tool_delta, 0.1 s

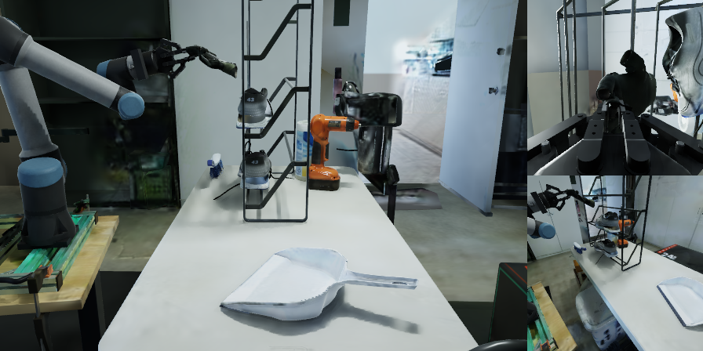R -234 -3 1424, 97 -21 -10, 22 98 0, 13. Camera 447, 0 27 96, 100 0 0

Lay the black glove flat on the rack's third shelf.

R477438505525500503488
